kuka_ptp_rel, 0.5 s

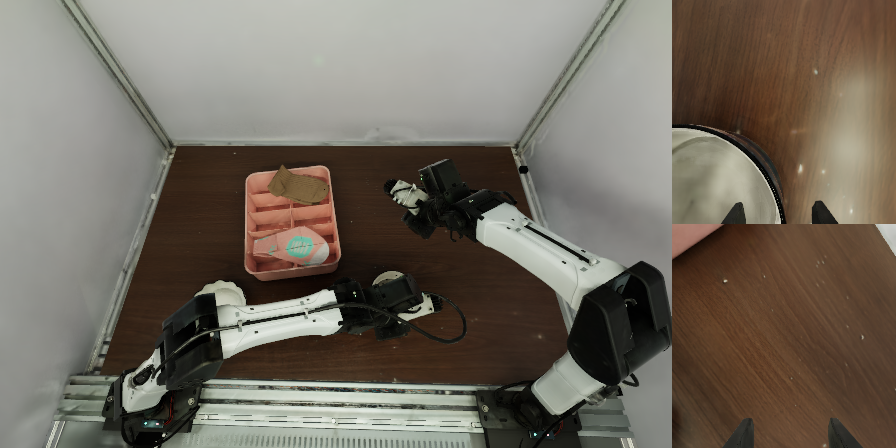R joints 29 105 79 -31 0 -29, 411 -176 133, 48 26 -84, 77 -58 27, 45. L joints -71 134 108 -34 1 10, 180 -144 63, 14 -49 -86, -98 -17 -7, 38. Camera 2 -19 820, 48 3 -88, 2 -100 -2

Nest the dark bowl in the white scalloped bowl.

R: PTP_REL {A1 -0.20, A2 0.07, A3 0.00, A4 0.09, A5 0.14, A6 0.08}
R: GRIP(45.6)
L: PTP_REL {A1 0.04, A2 -0.21, A3 -0.26, A4 0.22, A5 0.02, A6 0.06}
L: GRIP(17.8)
